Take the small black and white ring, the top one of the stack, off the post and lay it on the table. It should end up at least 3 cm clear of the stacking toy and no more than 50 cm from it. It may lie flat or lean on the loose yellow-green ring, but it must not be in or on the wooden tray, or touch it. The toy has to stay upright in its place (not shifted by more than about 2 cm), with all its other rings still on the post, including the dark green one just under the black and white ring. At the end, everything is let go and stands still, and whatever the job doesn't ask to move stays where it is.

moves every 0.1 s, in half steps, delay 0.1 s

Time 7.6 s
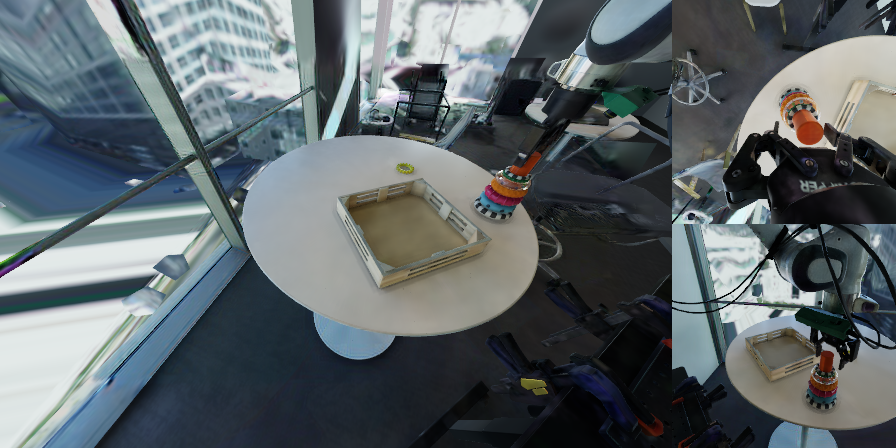C546 R624574373500600499415500447078e633446272

R492524490
R492522488
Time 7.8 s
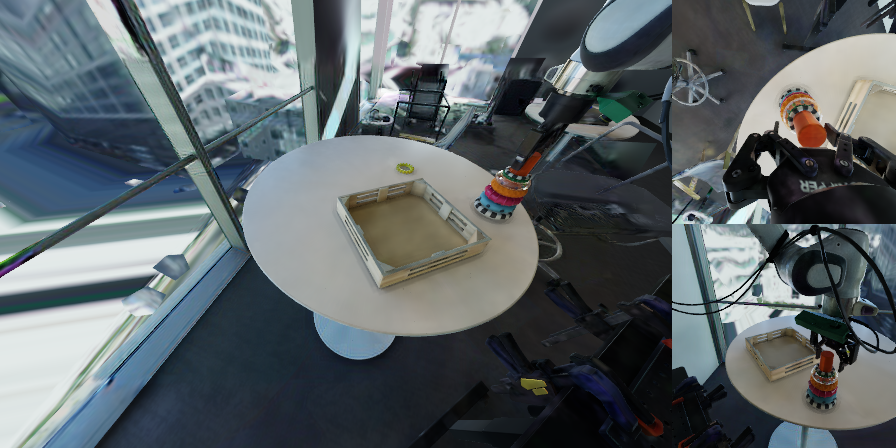C546 R624575373501600499415500447078e633447273

R492520488
R492520488
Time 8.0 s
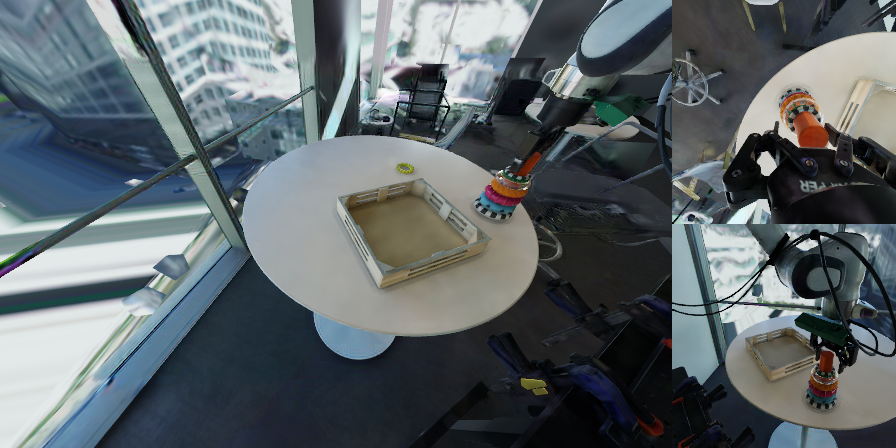C546 R624577373501600499415500448078e633447274

R492514488
R492510488
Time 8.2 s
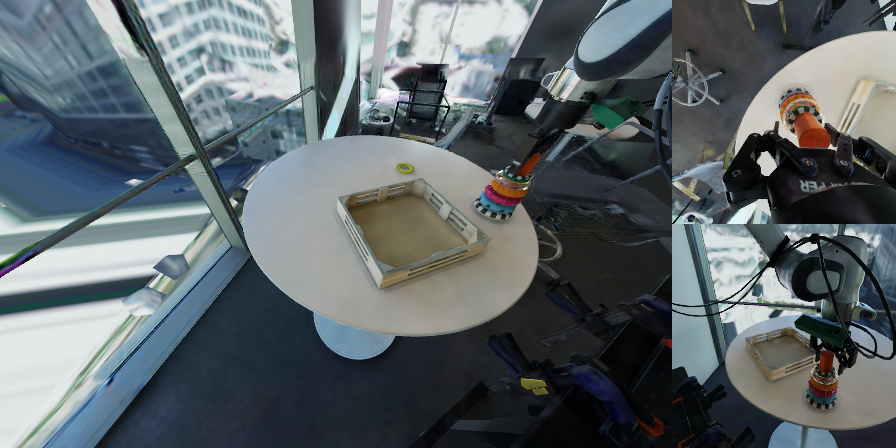C546 R624578373501600499415500448078e633448274

R492504488
R492502488
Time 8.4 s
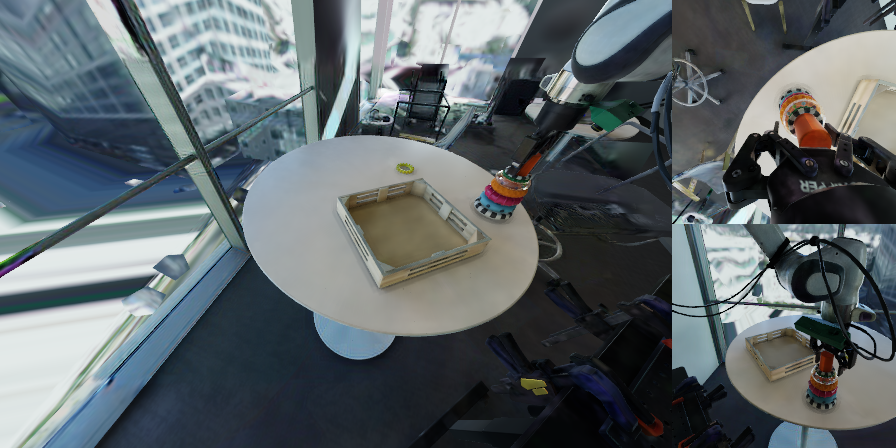C546 R624579373501600499415500448078e633448275

R492500488
R492500488
R494500489
